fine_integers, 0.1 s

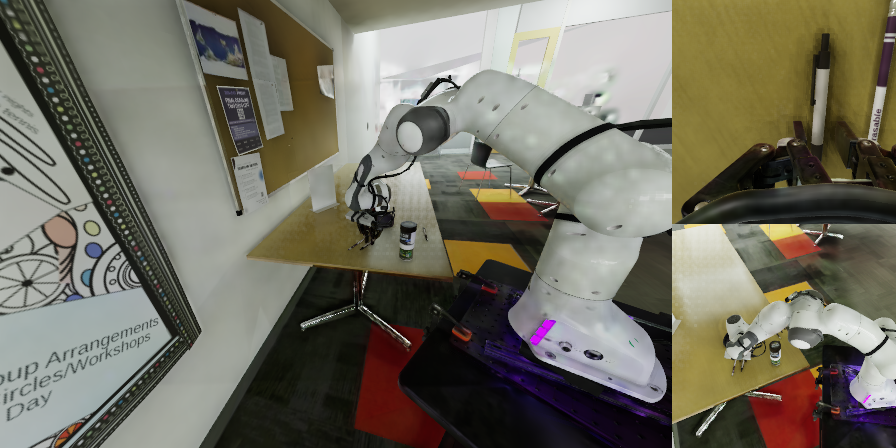R 645 -181 14, 0 0 -100, 100 4 0, 31. Camera 58 556 590, 66 -60 -45, -69 -72 -7
64468,-18131,1393,21814,22607,-33,3083

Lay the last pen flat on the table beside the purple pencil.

64319,-18194,2730,21738,22688,-38,3035
